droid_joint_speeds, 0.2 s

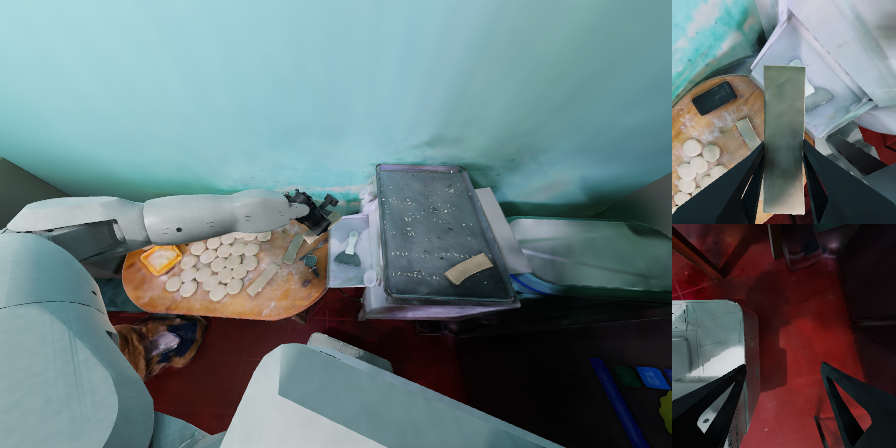R joints 29 -9 -8 47 -2 1 12, 43 -382 -237, 35 0 -94, 0 -100 0, 89. L joints 44 67 -74 -113 92 48 -30, 491 259 275, 30 -15 -94, -45 -89 0, 41. Torso joints -149. Base. Head 18 58. Camera 141 73 925, 50 18 -85, 33 -94 -1

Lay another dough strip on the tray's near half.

[0.00, 0.00, 0.00, 0.00, 0.00, 0.00, 0.00, 0.01, 0.20, -0.18, -0.10, -0.05, 0.21, 0.12, -0.20, 0.55, 0.000, 0.000, 0.000, 0.00, 0.00, 0.00]
